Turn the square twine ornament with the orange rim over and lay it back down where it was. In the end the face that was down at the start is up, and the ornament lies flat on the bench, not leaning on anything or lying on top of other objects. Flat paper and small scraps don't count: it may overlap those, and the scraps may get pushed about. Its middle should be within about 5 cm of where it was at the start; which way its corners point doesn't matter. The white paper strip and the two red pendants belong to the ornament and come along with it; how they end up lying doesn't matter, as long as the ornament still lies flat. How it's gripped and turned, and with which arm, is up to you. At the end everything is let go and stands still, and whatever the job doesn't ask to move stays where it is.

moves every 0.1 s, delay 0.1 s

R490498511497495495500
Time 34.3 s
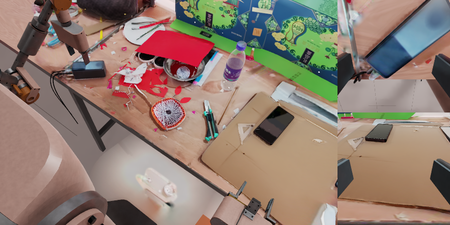C557 R565695304555534576581500442077e487672174 L411694437500600499580499440078e369675394

R478495524495490489500
R481497519497493492500
R480496520497492492500
R476495525495490489500
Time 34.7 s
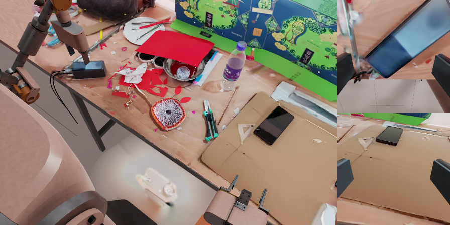C557 R560693311551532580586487450077e489674175 L411694437500600499580499440078e369675394

R481496519496493493500
R481495519496492493500
R476494525495489489500
R481495519497492492500e503508511
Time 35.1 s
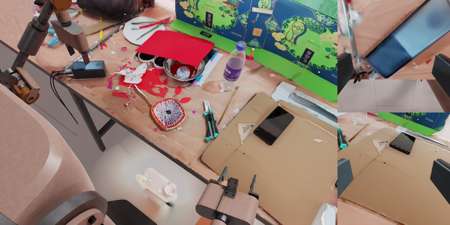C557 R553692319546531583588471462077e494677179 L411694437500600499580499440078e369675394

R481496519497493492500e501508513
R476495525495490490500
R481496519496492493500
R481495520497492492500e507509515
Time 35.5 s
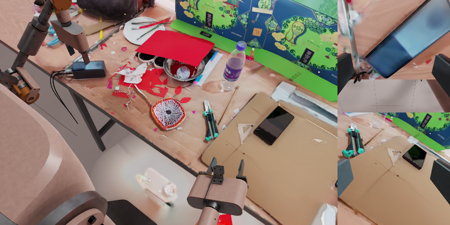C557 R545690328540531586587458475077e498680184 L411694437500600499580499440078e369675394

R477495525495490488500e509511520
R482496519497493493500
R482497520497492493500
R477498526494490489500
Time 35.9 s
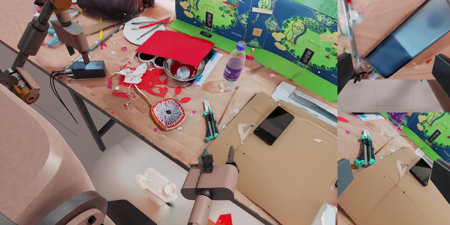C557 R539689336534531589583445488077e503684190 L411694437500600499580499440078e369675394

R482497520496492492500
R482497520497493493500
R477498526495490490500e508509527
R479497523497492492500
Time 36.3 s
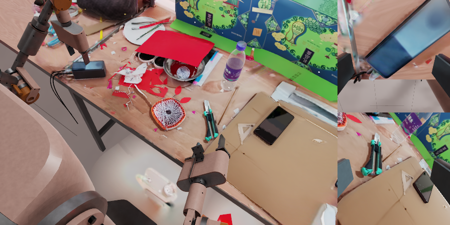C557 R532689344528534590574433502077e509687198 L411694437500600499580499440078e369675394

R481498522497493493500
R477500527495490490500
R480499524496492492500
R480499525497492492500
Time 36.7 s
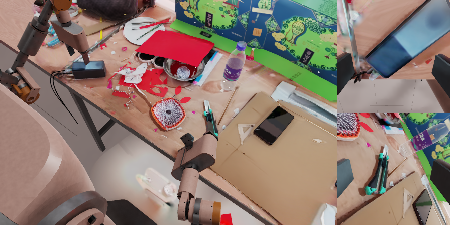C557 R525689354522536590564425514077e513690210 L411694437500600499580499440078e369675394

R477501529496490490500
R480500524496492492500
R480500524496492492500
R477501528495490490500
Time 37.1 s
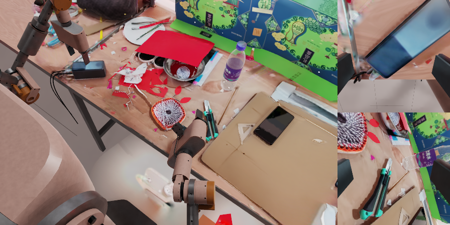C557 R519690364517540590551418526077e517692222 L411694437500600499580499440078e369675394

R480501525496492492500
R480501526496491492500
R478501529496490490500
R480500525497492492500e502497531
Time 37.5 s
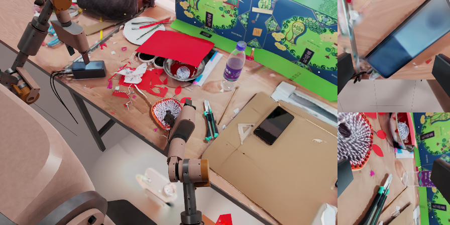C557 R512691375512544589536414537077e522691235 L411694437500600499580499440078e369675394

R482501523496492491500
R482502523495491491500
R483501520496491492500
R488503517497493493500
